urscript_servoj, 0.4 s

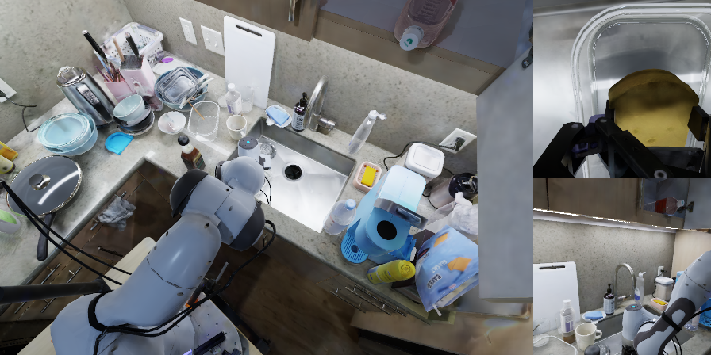R joints 1 69 19 -86 -38 150 39, 613 226 -122, 2 1 -100, -6 100 1, 67. Camera 247 -162 971, 35 29 -89, 64 -77 1
servoj([0.0237, 1.2047, 0.3368, -1.5046, -0.6552, 2.6187, 0.6802])
rq_move(59)

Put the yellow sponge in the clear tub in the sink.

servoj([0.0431, 1.2209, 0.3171, -1.4807, -0.6668, 2.6435, 0.6974])
rq_move(20)
